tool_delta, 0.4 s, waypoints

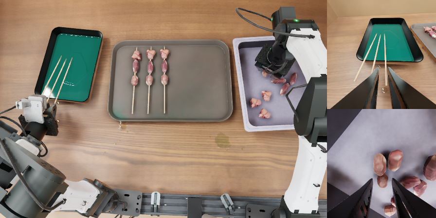R 309 857 398, 1 100 2, 83 0 -56, 40. L -391 821 268, 8 54 84, 99 0 -10, 19. Camera 880, -4 95 30, 100 4 0

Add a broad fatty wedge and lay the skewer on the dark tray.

R500501502500500500499 L497507503498500500501
